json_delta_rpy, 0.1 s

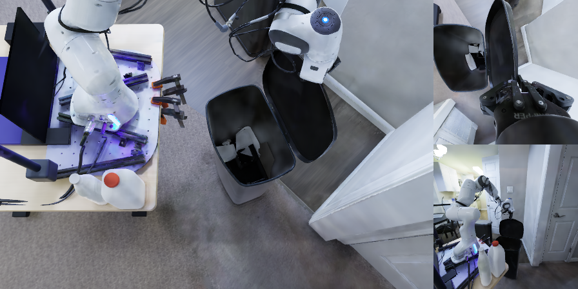R 659 53 127, 20 8 -98, 91 36 22, 11. Camera 336 -501 1206, 0 30 -96, 100 -1 0

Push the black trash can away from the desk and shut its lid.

{"arm": {"position": {"x": 0.6, "y": -0.3, "z": 1.9}, "rotation": {"roll": 0.0, "pitch": -0.3, "yaw": -0.1}, "grip": 0.00}}
